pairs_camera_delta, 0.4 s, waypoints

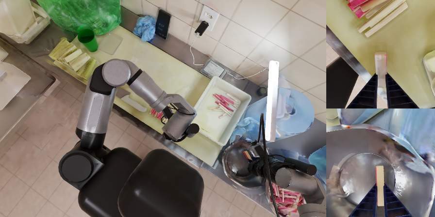R 414 241 904, -15 -6 99, 89 -43 11, 14. L 62 124 915, 0 25 97, 90 -43 12, 17. Camera 962, 0 -25 -97

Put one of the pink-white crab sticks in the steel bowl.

R: position x=+2 y=+3 z=+11 rotation rx=-0.1 ry=+0.0 rz=+0.1 grip=-3 | L: position x=+1 y=+2 z=+9 rotation rx=+0.0 ry=+0.0 rz=-0.2 grip=-2
